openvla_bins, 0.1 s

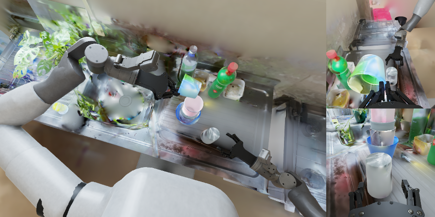R 275 151 710, -77 -54 35, 62 -75 23, 72. L 47 -51 508, 91 33 25, -26 92 -29, 2. Camera 923, 0 -31 -95

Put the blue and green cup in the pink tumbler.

128 127 127 129 128 128 254 128 128 128 128 128 128 0
